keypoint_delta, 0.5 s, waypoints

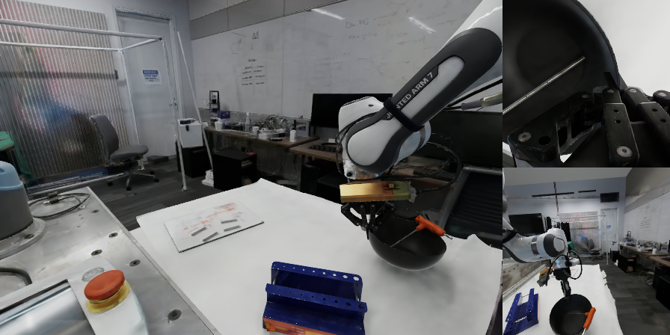R 303 382 555, 19 98 -6, -93 20 29, 4. Camera 472, -1 32 95, 100 2 0

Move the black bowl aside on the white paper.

R352498558499500539507498515
